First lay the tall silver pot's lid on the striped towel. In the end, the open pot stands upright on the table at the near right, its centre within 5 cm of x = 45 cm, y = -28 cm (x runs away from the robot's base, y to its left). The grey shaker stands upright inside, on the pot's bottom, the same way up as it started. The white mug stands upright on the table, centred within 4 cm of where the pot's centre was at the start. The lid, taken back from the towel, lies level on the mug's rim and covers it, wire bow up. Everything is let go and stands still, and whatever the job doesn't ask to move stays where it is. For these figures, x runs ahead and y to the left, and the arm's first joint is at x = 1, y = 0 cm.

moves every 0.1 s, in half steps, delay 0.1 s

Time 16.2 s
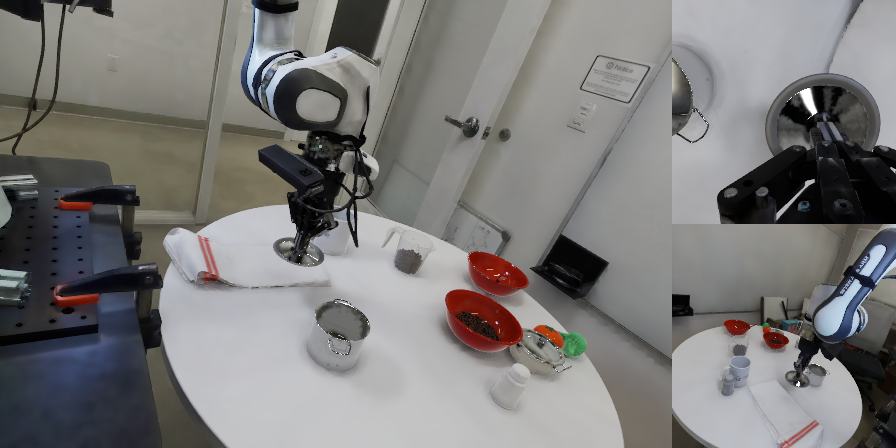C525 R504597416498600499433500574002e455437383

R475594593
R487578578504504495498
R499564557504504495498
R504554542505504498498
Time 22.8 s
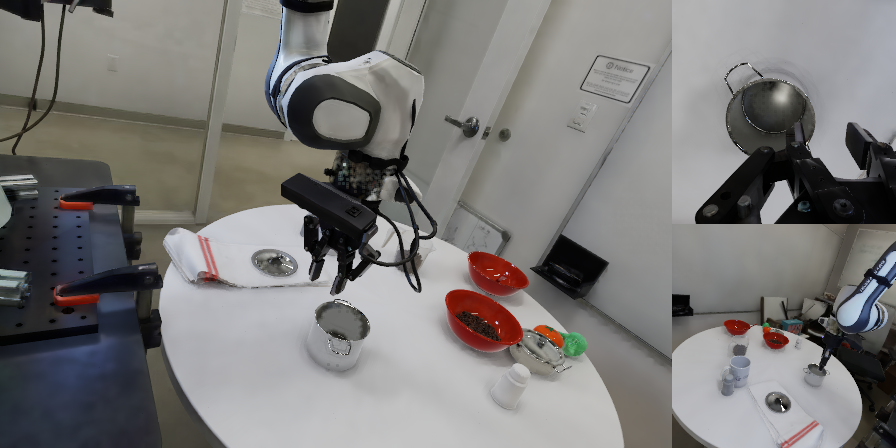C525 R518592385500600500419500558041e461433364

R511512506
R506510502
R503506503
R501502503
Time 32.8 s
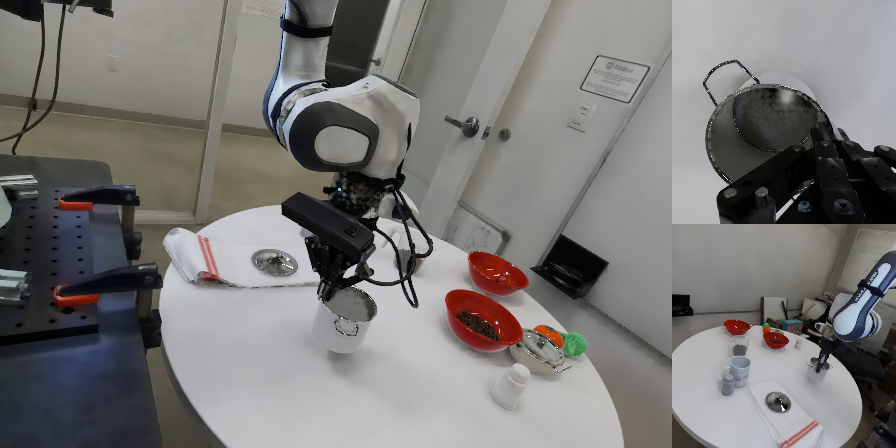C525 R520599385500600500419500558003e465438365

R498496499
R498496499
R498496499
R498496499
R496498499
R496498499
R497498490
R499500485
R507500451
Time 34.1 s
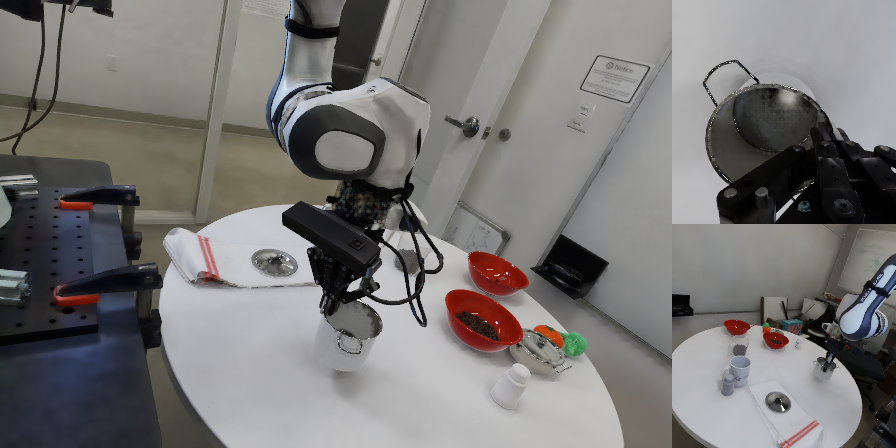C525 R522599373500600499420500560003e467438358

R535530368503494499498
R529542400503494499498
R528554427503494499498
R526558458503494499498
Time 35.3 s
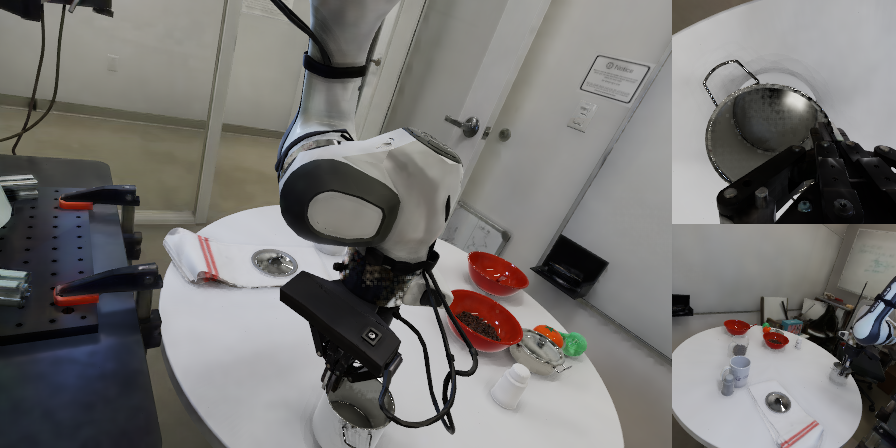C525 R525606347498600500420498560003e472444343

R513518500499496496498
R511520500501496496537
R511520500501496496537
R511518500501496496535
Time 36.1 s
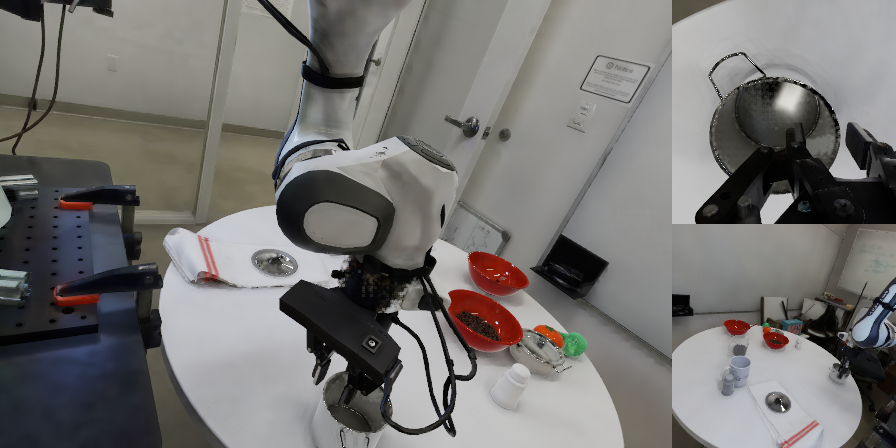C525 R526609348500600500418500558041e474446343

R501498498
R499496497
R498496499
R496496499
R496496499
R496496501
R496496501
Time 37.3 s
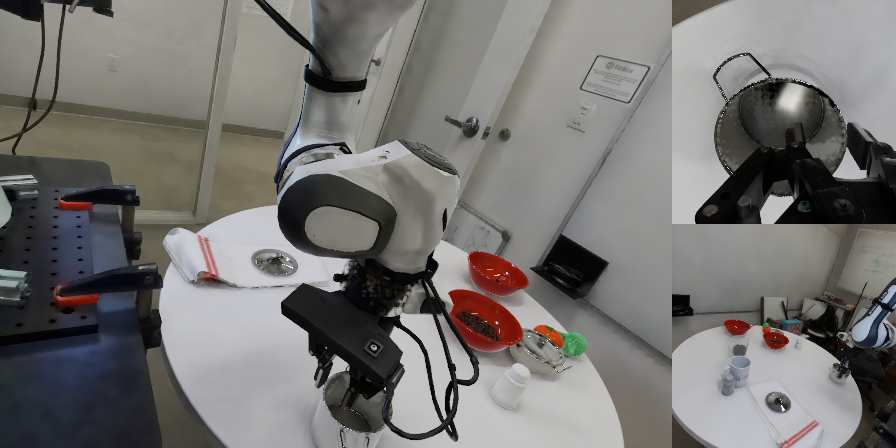C525 R527609347500600500419500558041e474446342

R497496501
R499496502
R499496502
hold
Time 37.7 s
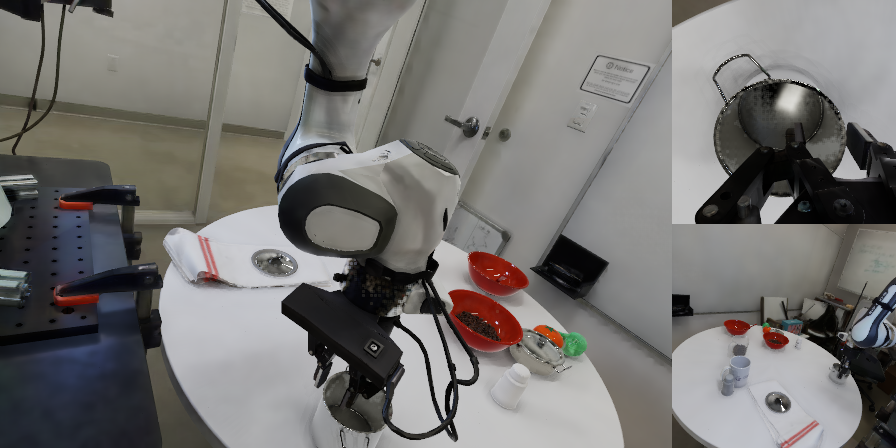C525 R527609347499600500419499558041e474446342

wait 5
R495484502
R489468500
R490432503
R492402504
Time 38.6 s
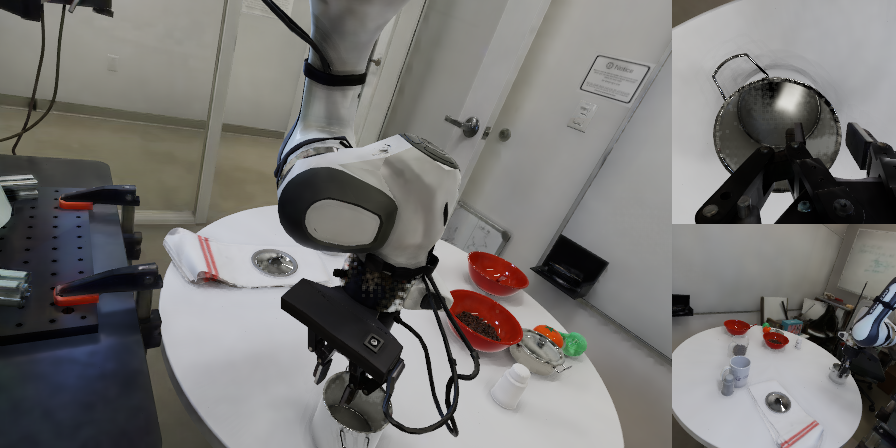C525 R526607347499600500418499558041e472444343

R497386533
R499380561
R501402611
R501426651
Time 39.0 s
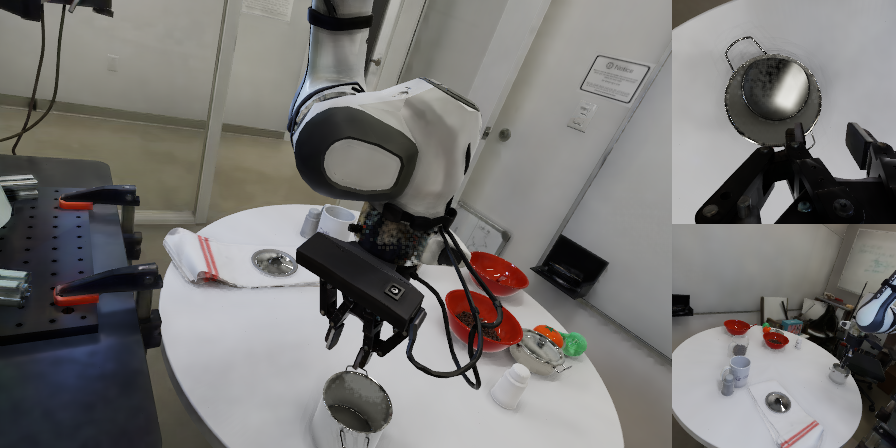C525 R527592352499600500418499557041e465434345

R505460682
R508484696
R519502700498506499500
R531514698498508499500
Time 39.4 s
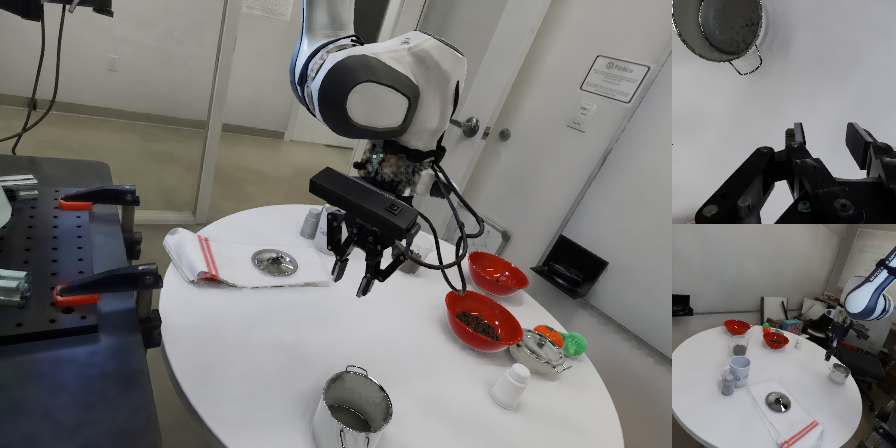C525 R526584379499600501417499555041e459429356

R540522697498508499500
R544530696498508499500
R546532697500508500500
R545534699500508500500
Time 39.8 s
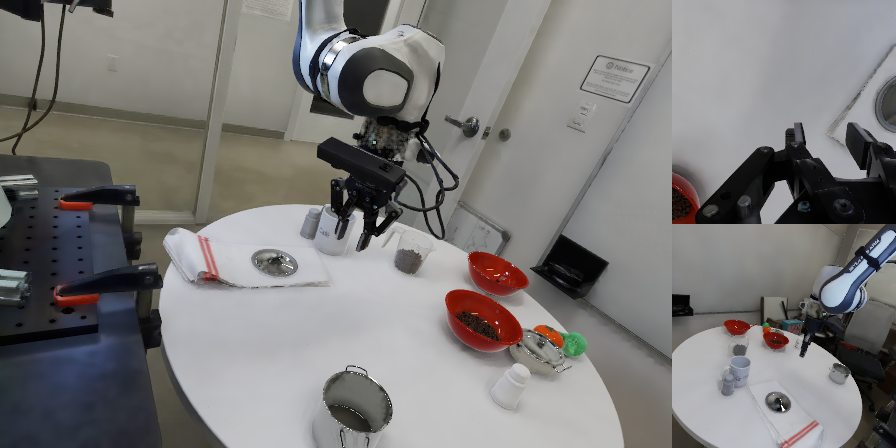C525 R527582410500600500417499555041e459433368

R546534697498508499500
R544534696498508499500
R543534677498508499500
R543534660498508499500
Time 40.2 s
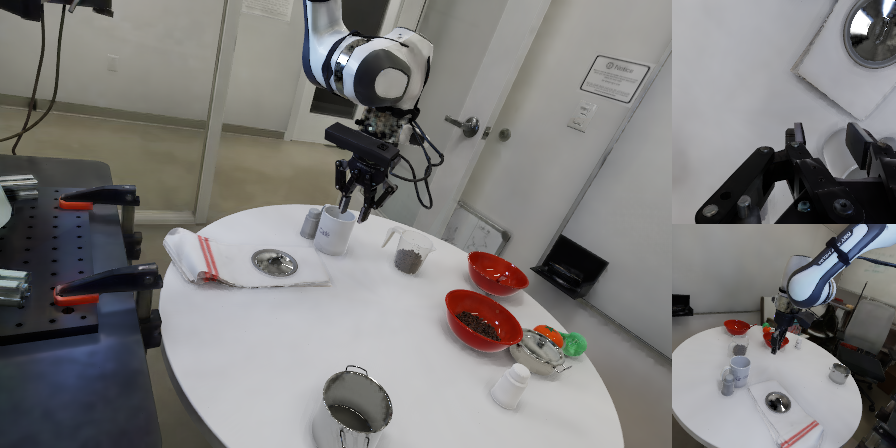C525 R529582439499600501416499555041e460441380

R542534621498508499500
R541534593498510499500
R538534560499510497500
R533532539499510497500
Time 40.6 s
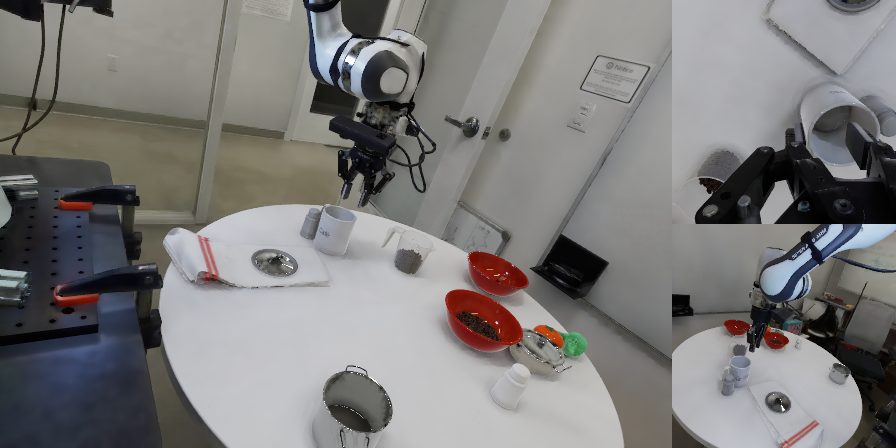C525 R530583458499600500416499555041e461450389

R528530523499508497500
R523528513498508499500
R521526507498508499500
R520524505498508499500
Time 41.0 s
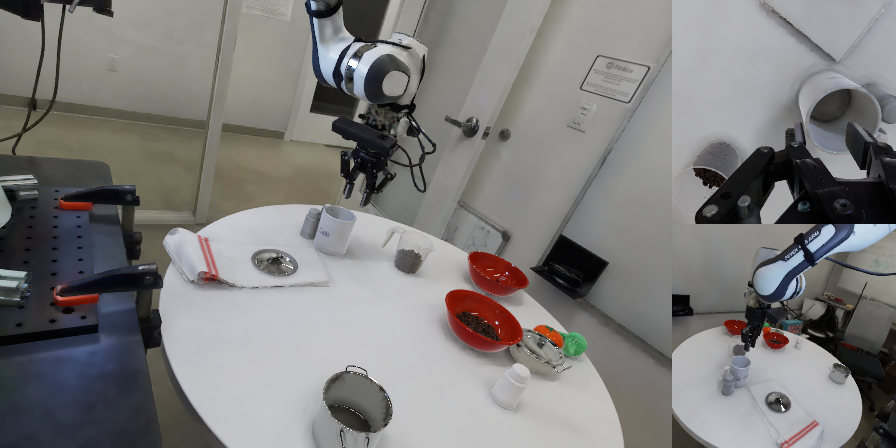C525 R532584461499600501417499555041e462453390

R518524504498508499500
R516524504498508499500
R514522503499506497500
R513516500
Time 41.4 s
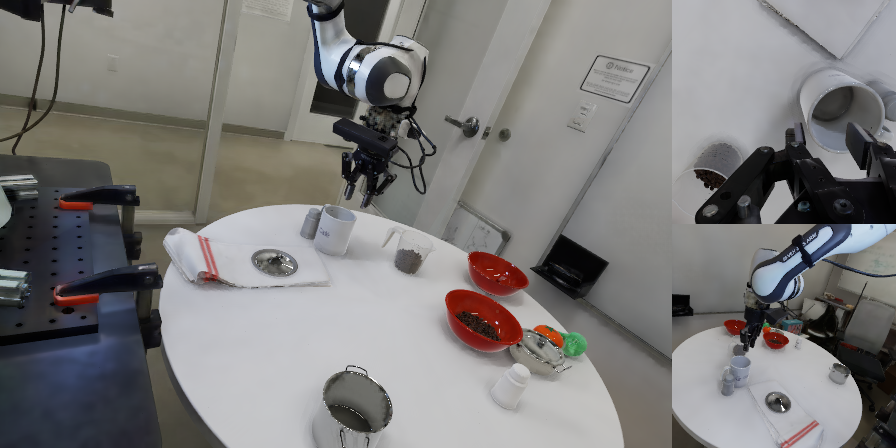C525 R533585461499600500418499557041e463455391

R511508500
R510500497
R508496496
R504496495
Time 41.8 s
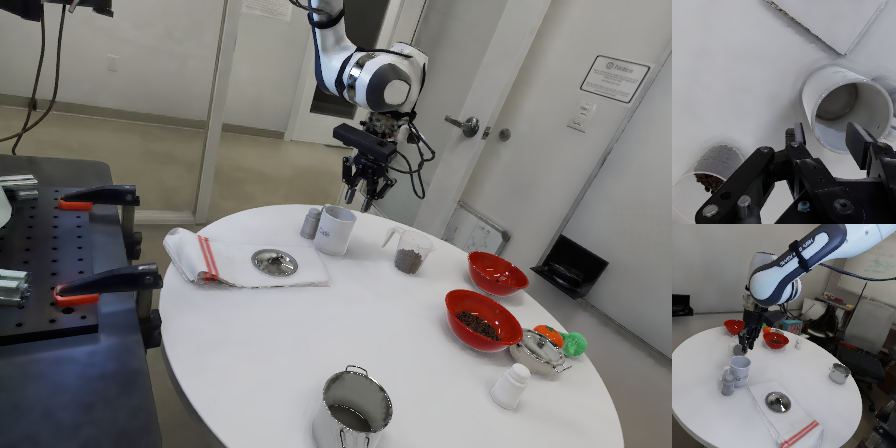C525 R534587462499600500419499558041e464457392

R502496494
R499498496
R499498496
R497498497
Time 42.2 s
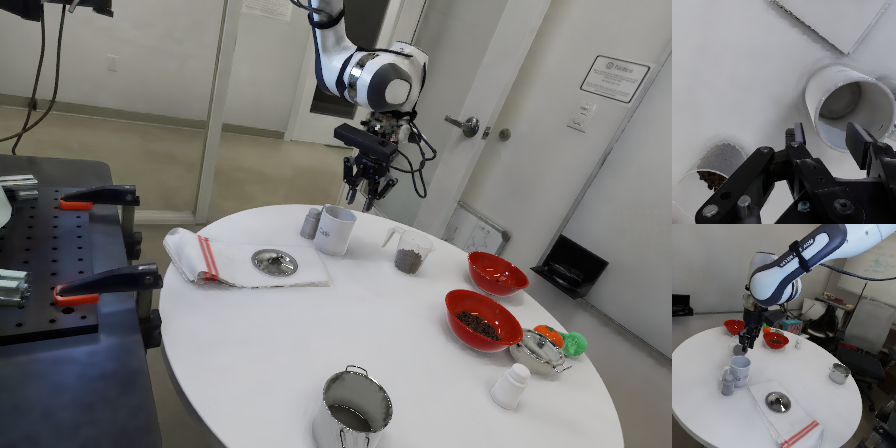C525 R534587462500600500419500558041e464457392

R496498499
R496498499
R496498499
R496498499
R496498499
R496498499
R496498499
R496496499
R498496499
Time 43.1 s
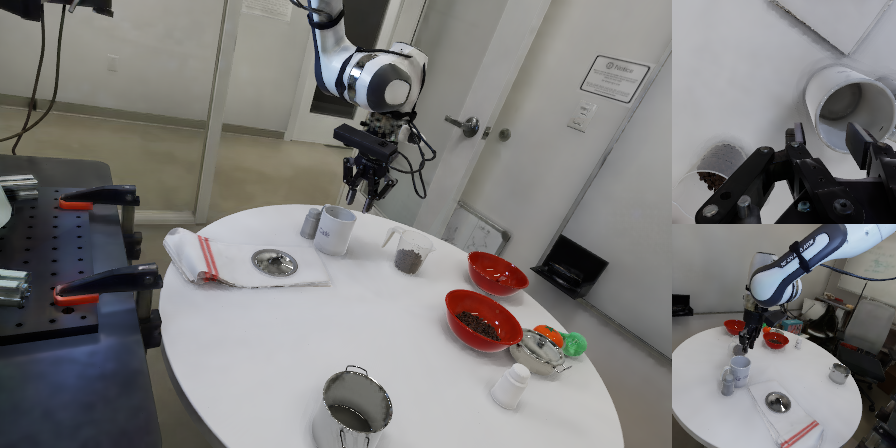C525 R534587462500600500419500558041e464457391

R498496499
hold
hold
R506514506
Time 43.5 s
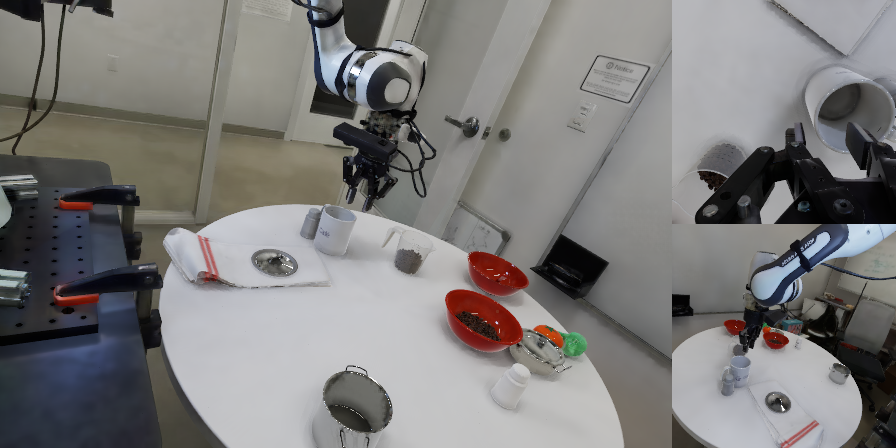C525 R534586461500600500419500558041e464456391

R512526515
R512552515
R512576515
R514590515
R515596516
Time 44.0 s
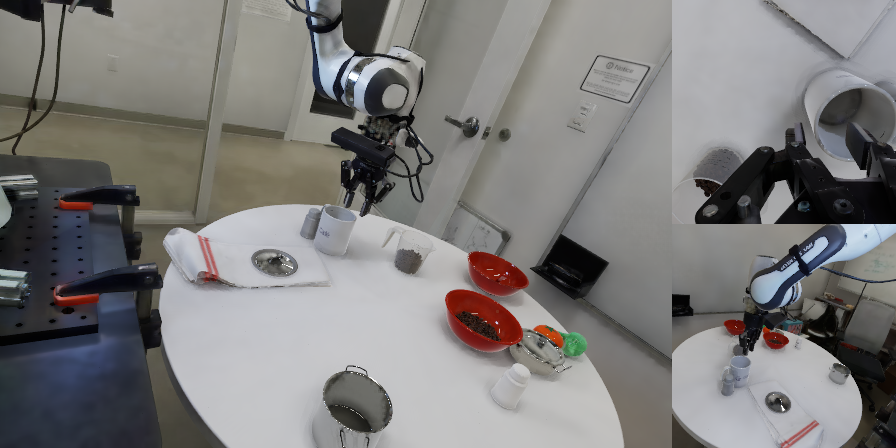C525 R533591461499600500419500558041e464459392

R517578517
R520560516
R517534512
R511514506
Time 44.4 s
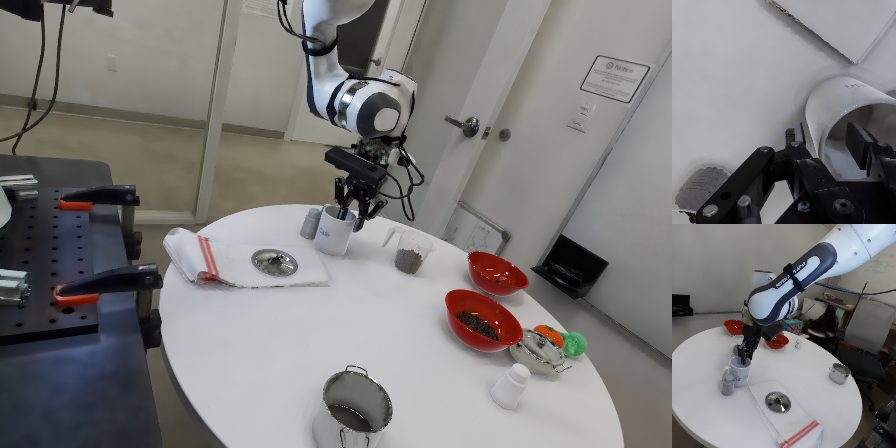C525 R533600461499600500419499558041e466465393

R509506505
R509506505
R508506503
R508506503
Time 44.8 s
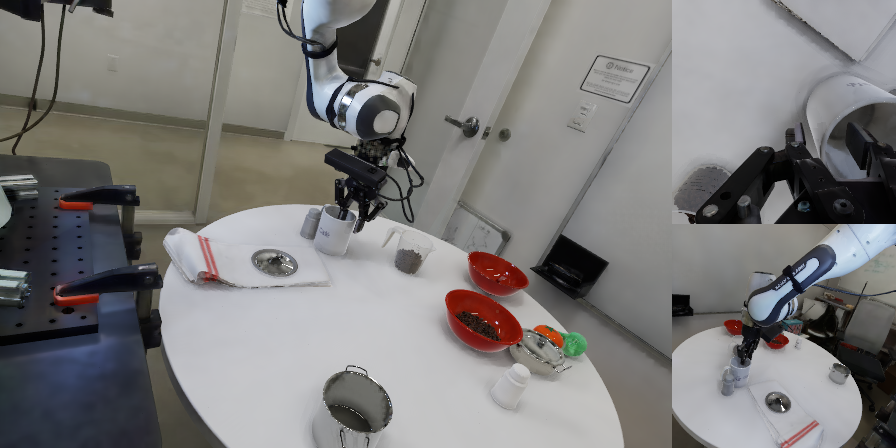C525 R533601461499600500419499558041e466466394

R508506503
R508506503
R508506503
R507506505
R504506506
R504506506
R502508505
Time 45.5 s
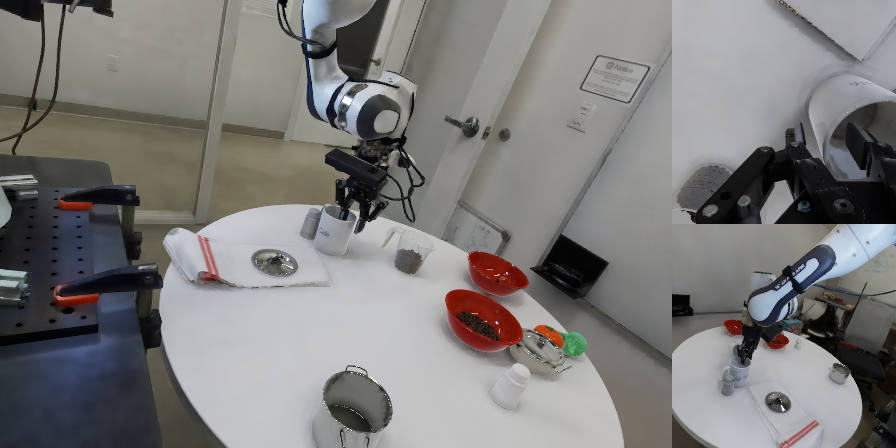C525 R534601461500600500418500558041e466466394

R503506503
R502506501
hold
hold
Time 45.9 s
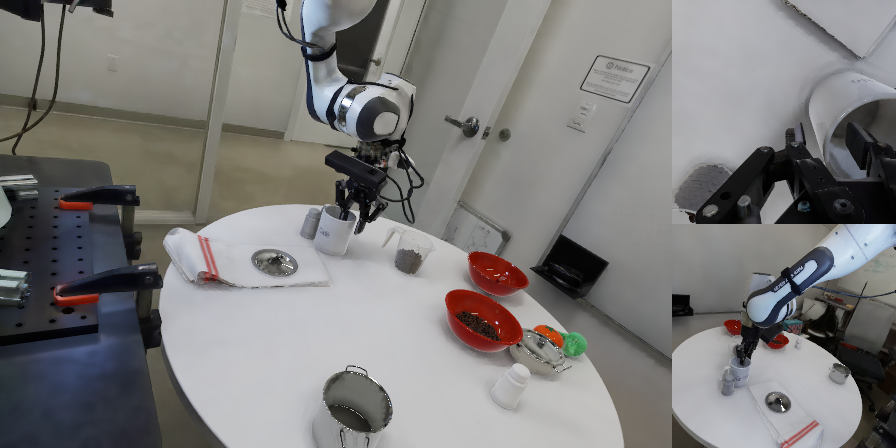C525 R534602462500600500419500558041e466467394

hold
hold
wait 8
R499498497499500502460
R498498499499500502460
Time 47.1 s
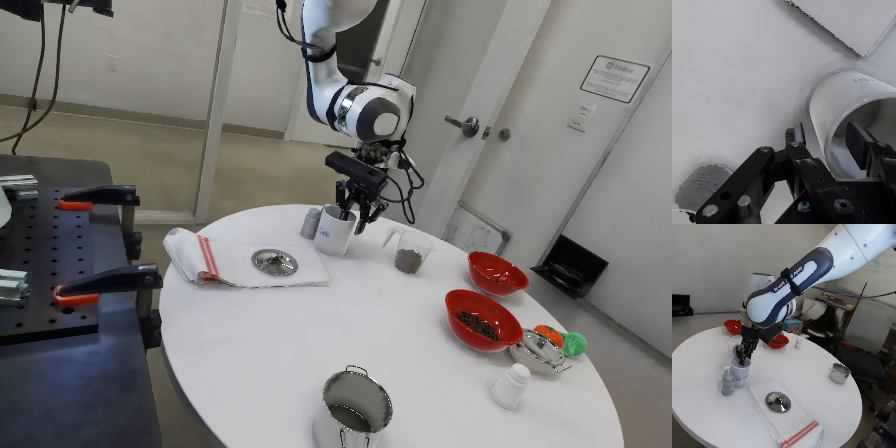C525 R534602462500600500419500558040e466467394

R498498499499500502462
R498496499500500500472
R500496500500500500481
R500496500500500500491
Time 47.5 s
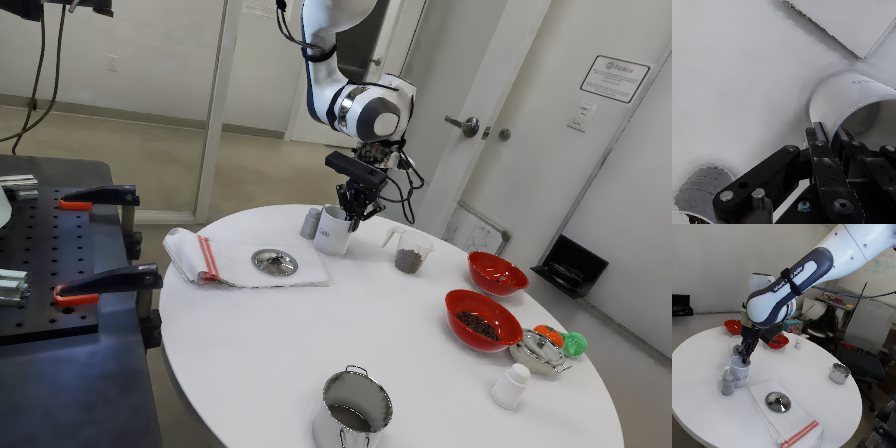C525 R534602462500600500419500558008e466467394

R499498497500500500494
R499500497500500500494
R499500497500500500494
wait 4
R491482490
R483466481
R490438480
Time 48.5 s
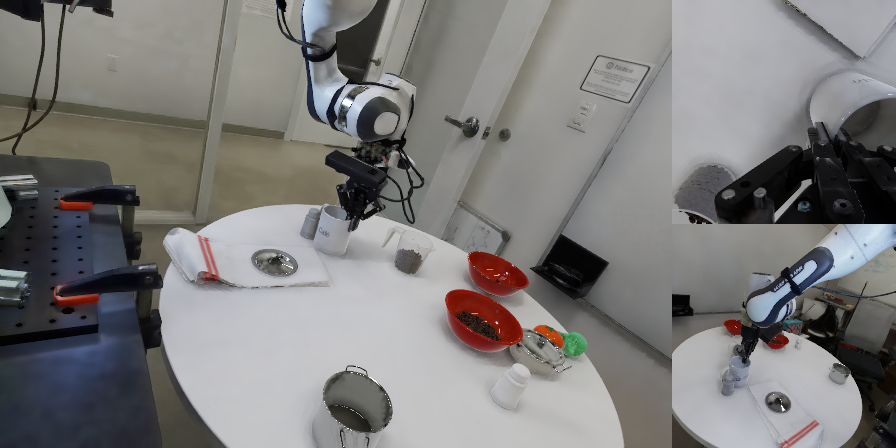C525 R534602462500600500419500558007e466466394

R502412484
R510398489
R510396491
R505416493
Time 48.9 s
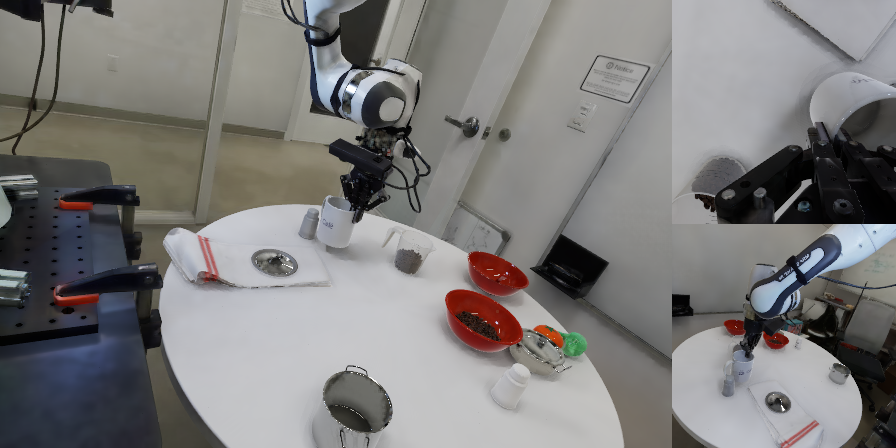C525 R535593460501600499419501559007e465461392

R499436496
R497464501
R500484506
R504498512
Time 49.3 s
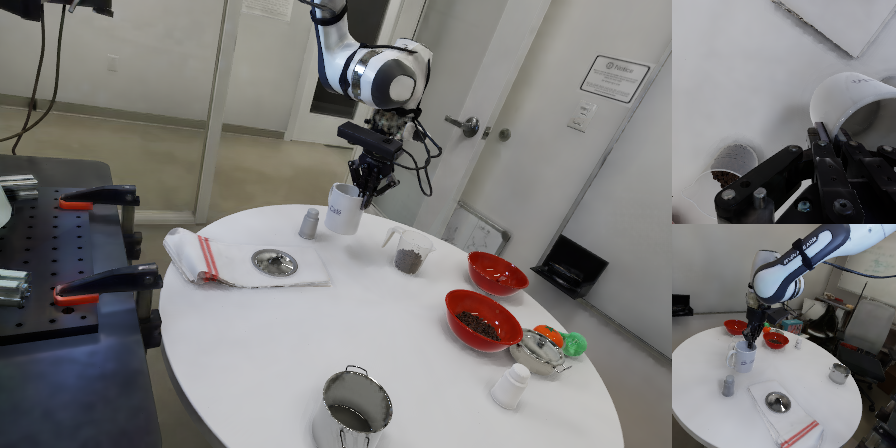C525 R536585459501600498419502559007e464455390

R510504519
R510504519
R512502519
R512500519
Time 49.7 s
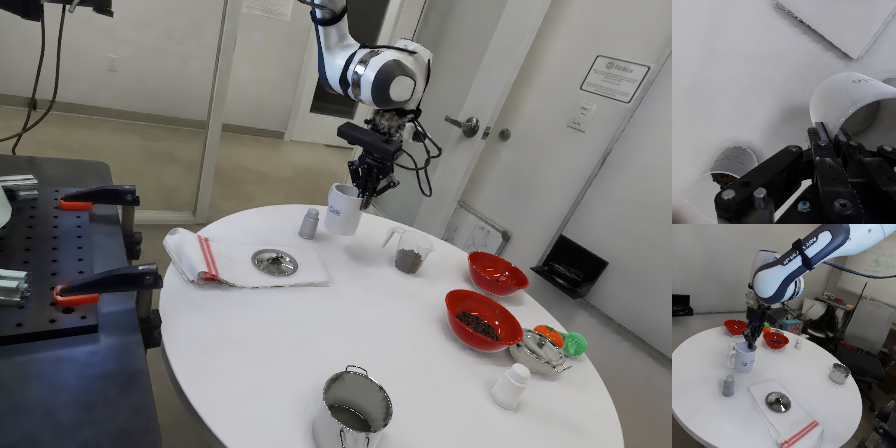C525 R536585459501600498419502559007e464455391

R512498519
R512498519
R510498519
R509498516
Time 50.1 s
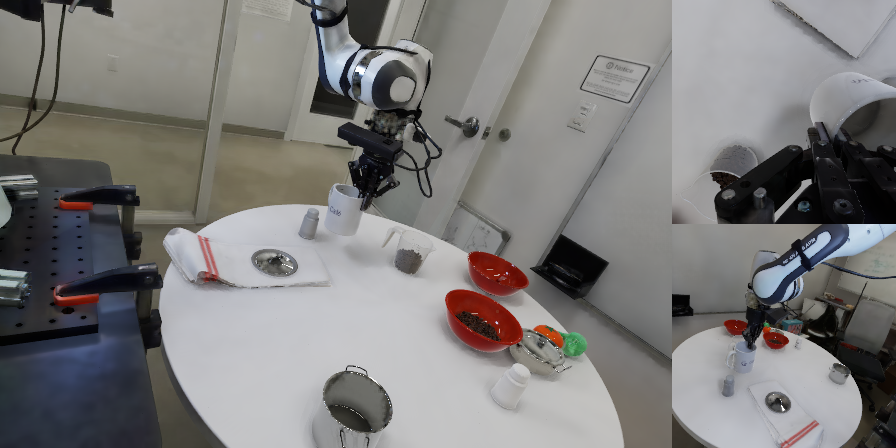C525 R537585459501600498419502559007e464456391

R506500513
R504502508
hold
hold
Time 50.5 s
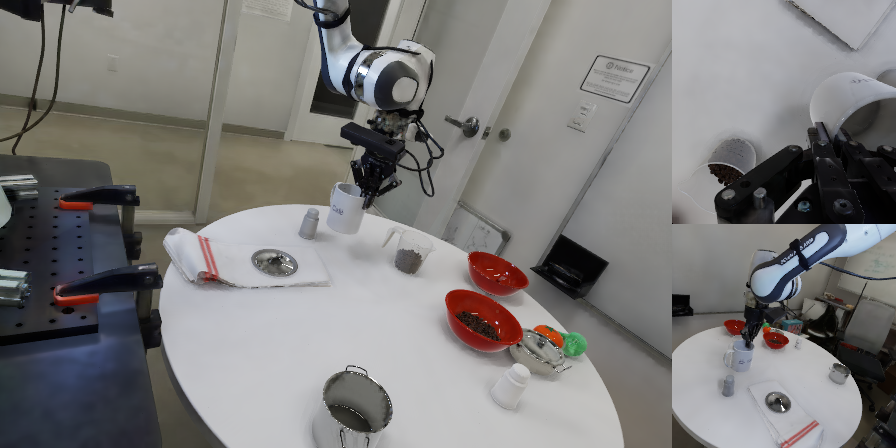C525 R538585461501600499419501558007e465457391

hold
R496498499
R496498499
R496498499
R496498499
R496498499
R496498499
R496498499
R496498499
R496498499
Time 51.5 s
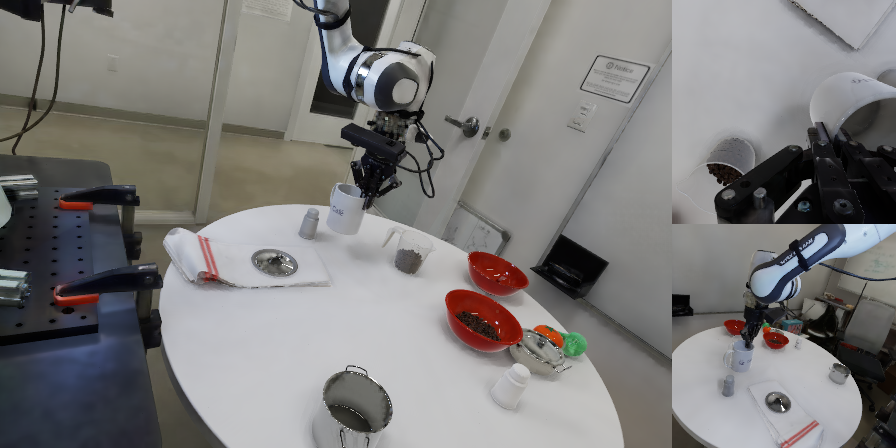C525 R538586461500600500419500558007e465458391

R496498499
R498498499
R499498497
R499498497
R491482488
R486468480
R486454455
R490444433
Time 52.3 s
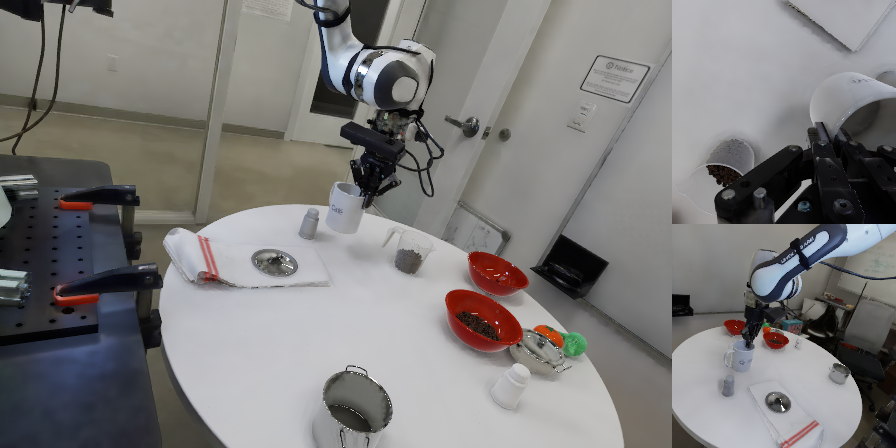C525 R537584460500600500419500558007e464456390

R493452389
R494464356
R497482331
R499494319
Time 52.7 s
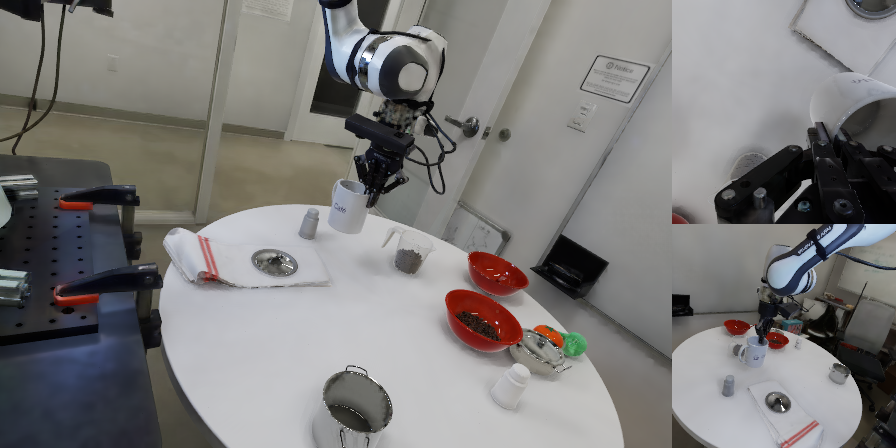C525 R537579446499600499419500558007e463447383

R496498316
R495496318
R498510323
R503524327
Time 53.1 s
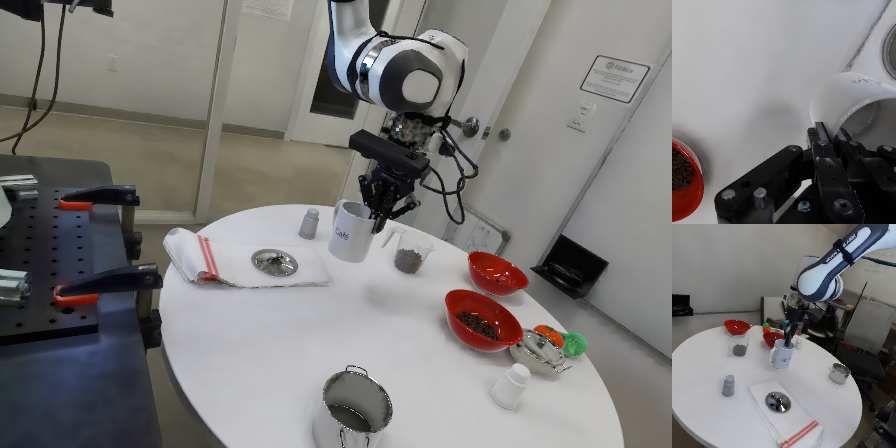C525 R538580418498600499419499558007e464439371

R503552333
R502576339
R501580360
R505580381
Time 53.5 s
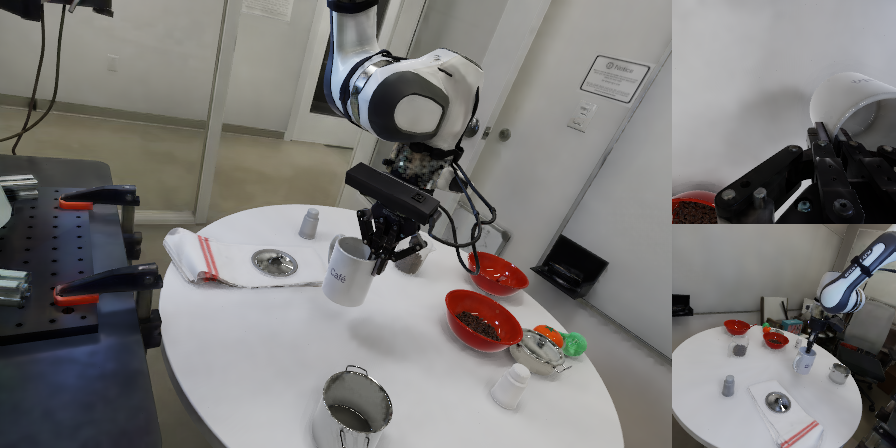C525 R537587391498600499419499559007e466438361

R510568412
R514556437
R517542464502498494494
R518534479500496494494
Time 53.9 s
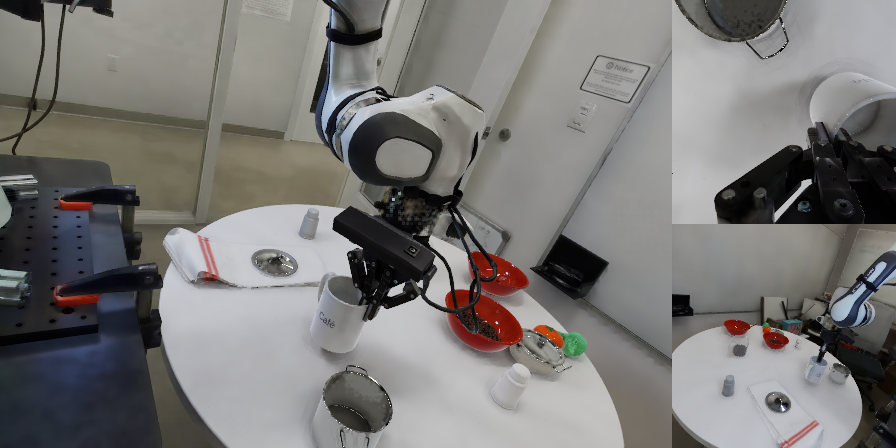C525 R536597376497600500419498559007e470441355

R519528490500496494494
R520526497500498494494
R518520498500498494494
R514516497500498494494
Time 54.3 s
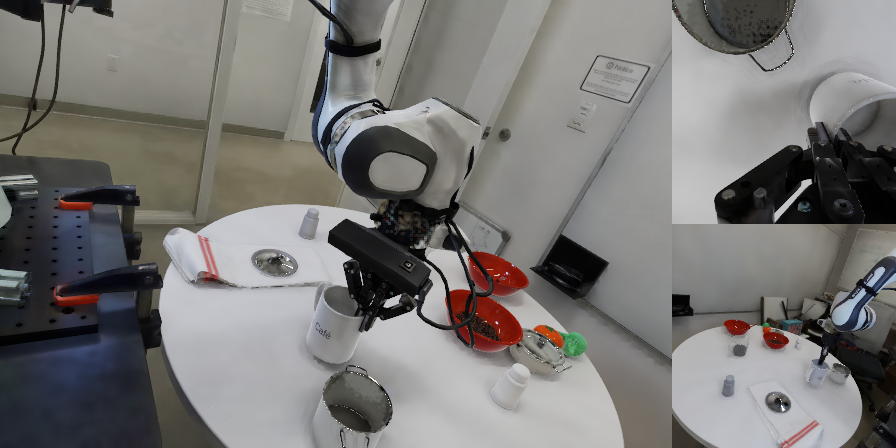C525 R535600374497600500419498559007e472443355

R516512497500498494494
R517508495500498494494
R517508495500498494494
R517508495
R516508497499498496534
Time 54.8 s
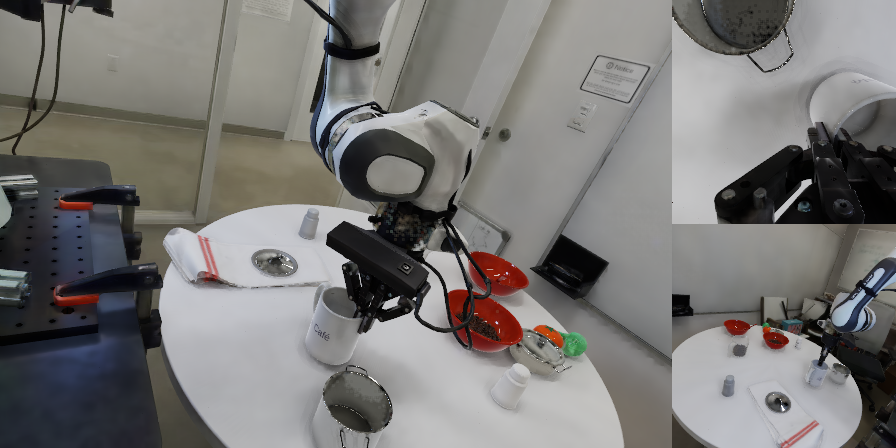C525 R535601374497600500419498559007e472444355

R516508497499498496534
R514508497499498496532
R510508495499498497523
R508510496499498497514
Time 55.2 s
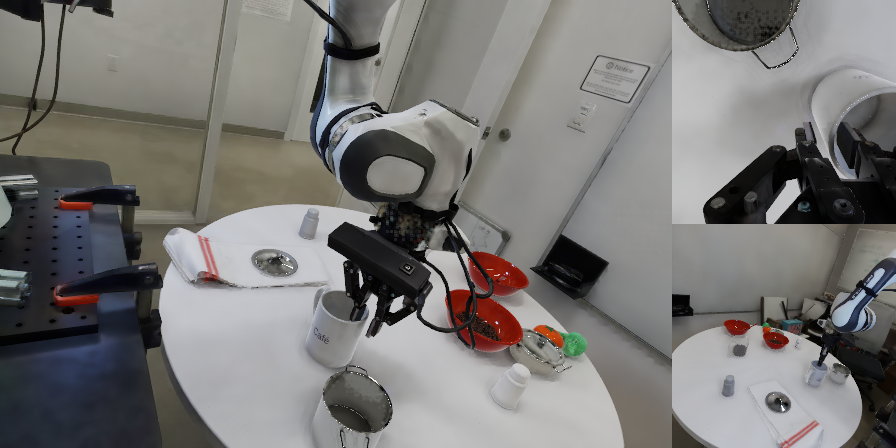C525 R537600374499600501419499558031e472444354

R505510498498500499505
R502508501
R501506503
hold
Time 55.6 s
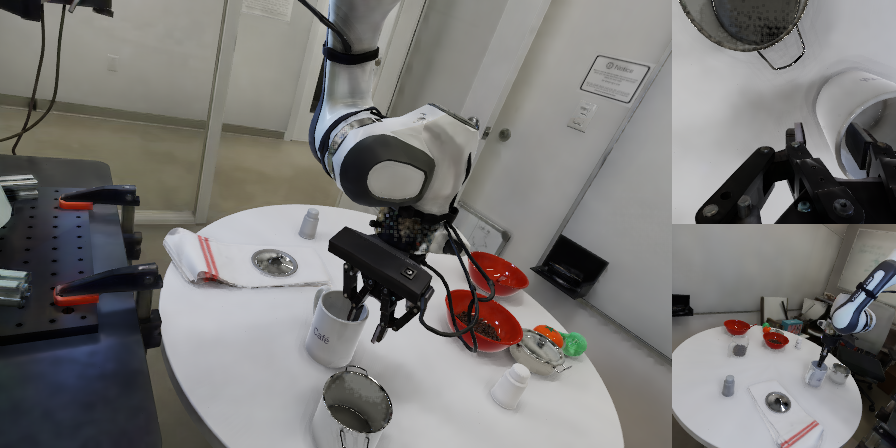C525 R537602373500600500418500557040e473445354

hold
hold
hold
hold
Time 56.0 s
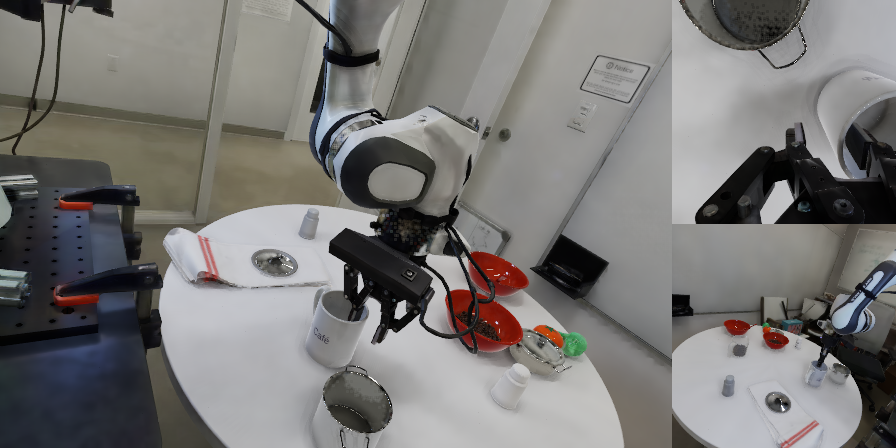C525 R537602373500600500418500558040e473445354

hold
hold
hold
hold
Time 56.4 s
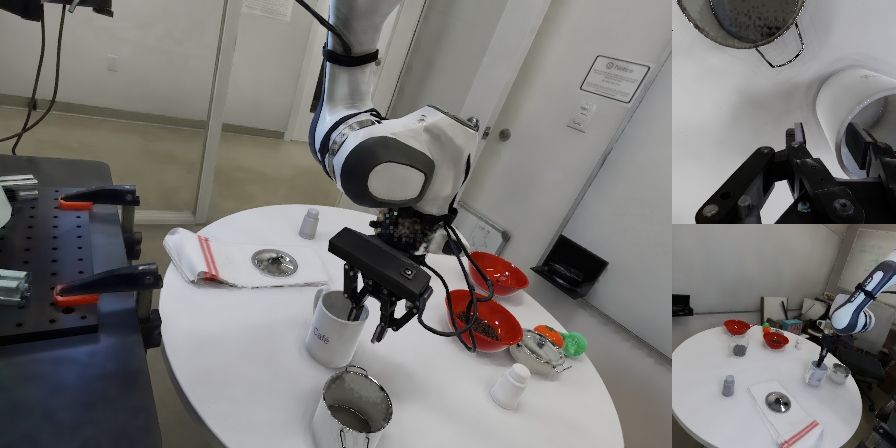C525 R537602374500600500419500558040e473445355

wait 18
R494482498
R488466498
R488440498
R485418499
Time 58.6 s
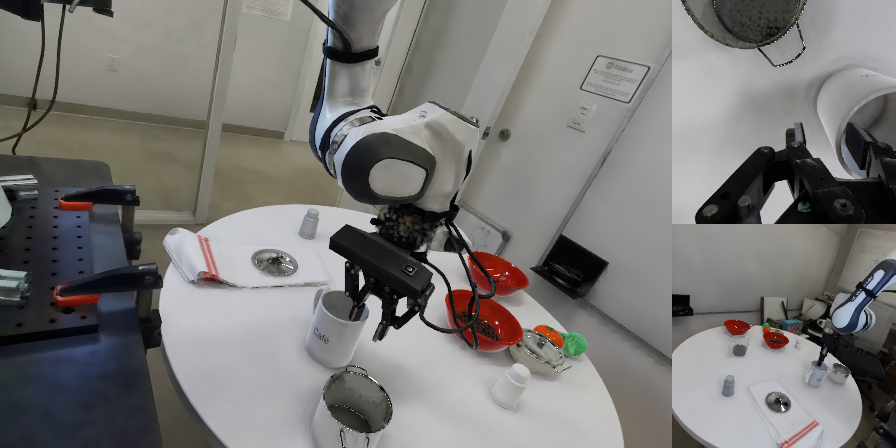C525 R538600373501600500419501558040e472443355

R483414517
R478418537
R465442581501500503506
R455464620501500503506
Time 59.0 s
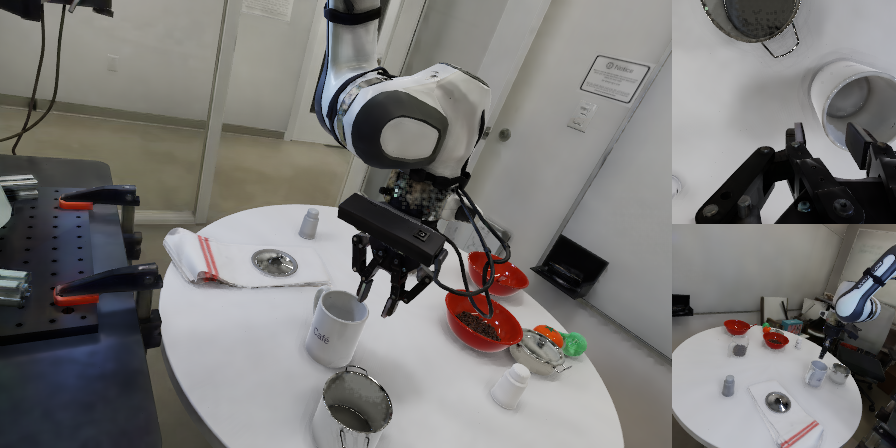C525 R537589376501600499418501558041e466436355

R448488658501502503510
R448504681501502503505
R450510688501502503510
R458512689501502503506
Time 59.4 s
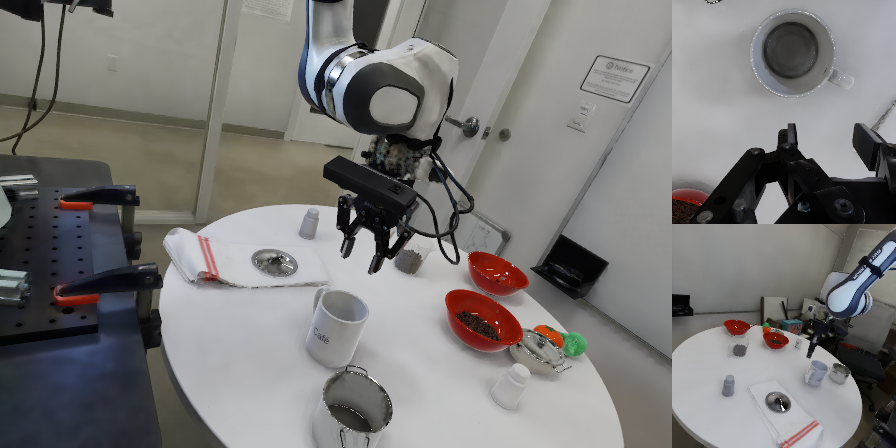C525 R529585399501600500418501557052e461434364

R467514688499502502510
R470518689499504502505
R472522690499504502508
R472524692
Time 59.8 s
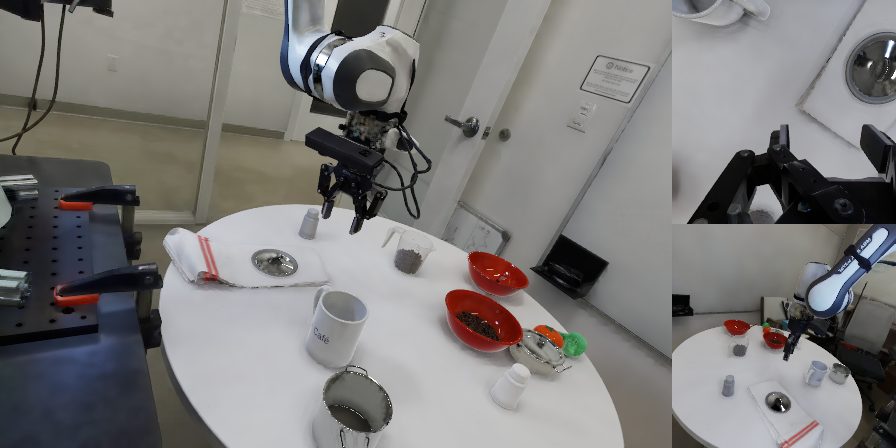C525 R521584427501600500418501557063e458436376

R473526688
R474528684
R479528665
R485528648
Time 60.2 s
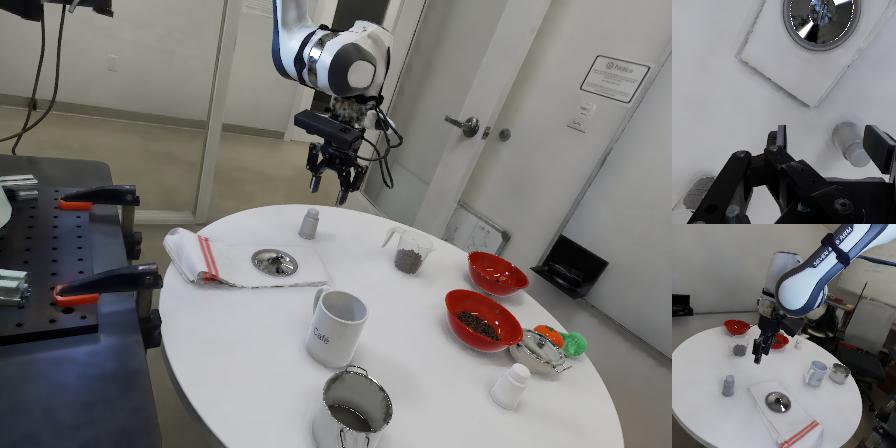C525 R514583454501600500418501557067e455441387

R497538620
R508548603
R512560572
R514568550
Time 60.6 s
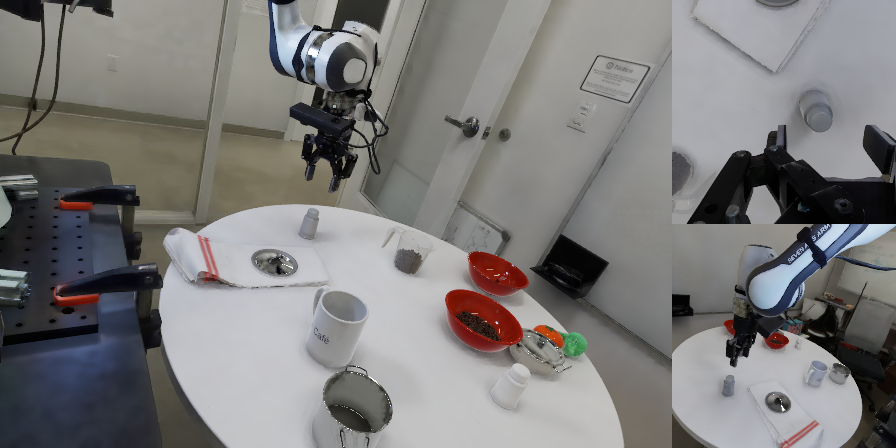C525 R511585472501600500418501557067e454448395

R508556526
R501538509
R500522506
R502514507
